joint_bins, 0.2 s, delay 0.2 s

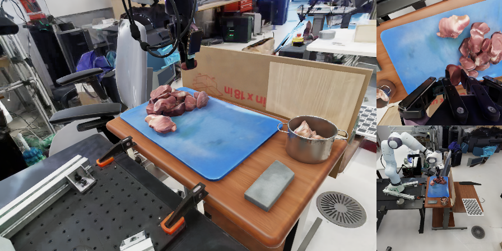R joints 10 9 -1 -127 0 136 23, 539 90 185, -1 2 -100, 25 97 2, 24. Camera 169 -349 358, 52 66 -54, 73 -67 -11

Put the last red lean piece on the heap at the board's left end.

127 128 129 128 128 128 128 1
